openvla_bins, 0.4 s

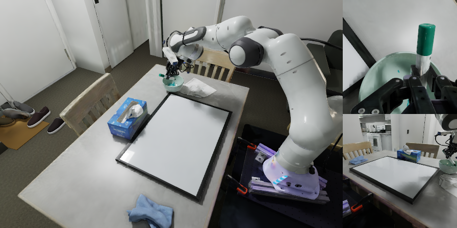R -27 -248 1216, -49 62 61, -42 -78 46, 18. Camera 799, 0 -70 -71

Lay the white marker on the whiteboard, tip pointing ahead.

128 122 117 127 128 128 2
